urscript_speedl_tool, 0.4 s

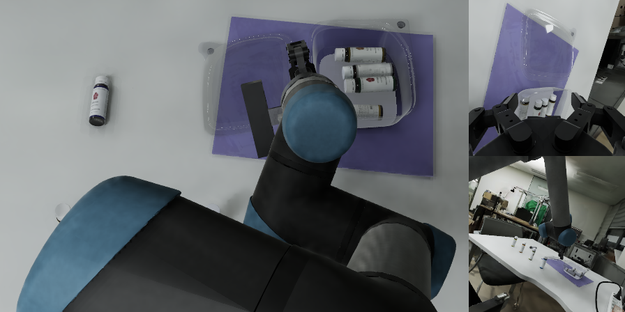R 99 898 586, 4 77 64, -24 -61 75, 85. Camera 1007, 0 88 48, 100 0 0

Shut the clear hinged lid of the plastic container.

speedl(in_tool([0.063, -0.024, 0.077, -0.23, -0.04, -0.09]), a=5)
rq_move(1)
